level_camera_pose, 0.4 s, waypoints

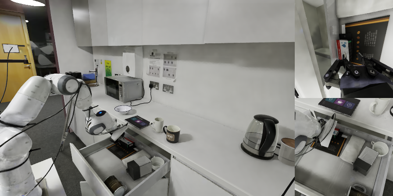R -199 712 1033, 35 88 32, -62 47 -63, 49. Camera 578, 1 30 95, 100 -2 0
R450678508535588532438547437049

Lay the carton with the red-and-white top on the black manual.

R454682513532589532437545437049
